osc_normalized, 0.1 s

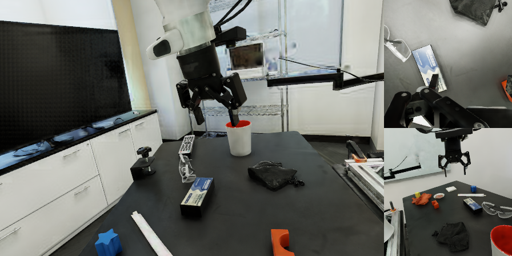R 419 -53 206, -14 -18 -97, -87 49 3, 87. Camera 371 417 344, 21 -94 -28, -97 -18 -15

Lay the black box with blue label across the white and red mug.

[0.058, 0.001, -0.072, 0.004, -0.012, 0.073, -0.98]
